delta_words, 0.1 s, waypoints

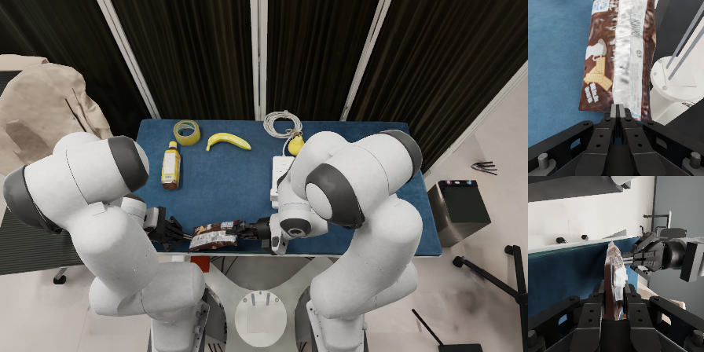R -101 1041 377, -91 41 2, -41 -91 0, 16. L -267 1091 377, 71 70 1, 7 -5 -100, 1. Camera 1118, 1 87 50, 100 -1 0

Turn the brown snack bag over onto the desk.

R right 13 up 41 away 4 tipaway 5 ccw 2 close 1 L left 7 up 56 near 4 tipnear 2 ccw 4 tipleft 4 open 3
